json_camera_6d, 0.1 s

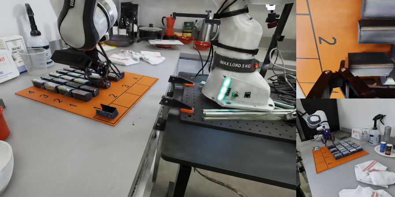R -207 -79 698, 7 66 75, -93 -24 29, 65. Camera 350, 5 -87 -50
{"arm": {"position": [-0.207, -0.079, 0.698], "rotation": [-0.373, 0.715, -0.591, -0.925, -0.239, 0.294], "gripper": 0.065}}

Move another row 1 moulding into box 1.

{"arm": {"position": [-0.191, -0.098, 0.665], "rotation": [-0.385, 0.555, -0.737, -0.923, -0.231, 0.308], "gripper": 0.052}}
